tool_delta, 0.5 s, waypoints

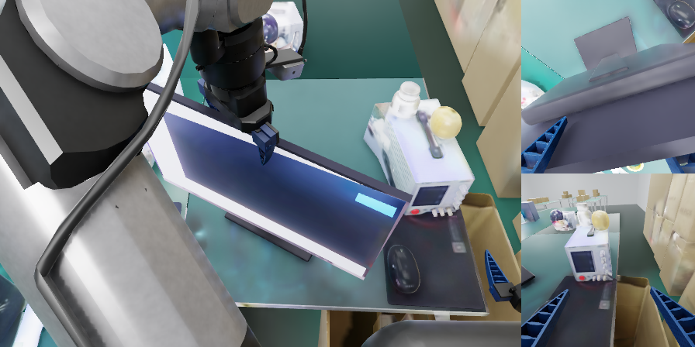R 439 707 335, -8 25 97, 100 3 8, 101. L -50 501 447, 3 100 8, 64 4 -77, 101. Camera 864, -3 80 60, 100 4 0

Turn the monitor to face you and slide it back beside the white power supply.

L510488501500500471500
